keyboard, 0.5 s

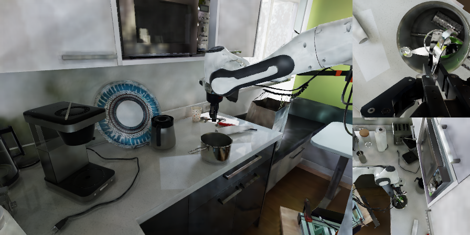R 188 329 838, 12 94 31, -33 33 -88, 14. Camera 561, 0 36 93, 100 0 0

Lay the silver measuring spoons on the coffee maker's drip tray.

> a44 f2 s42 i2 q8 j3 x14
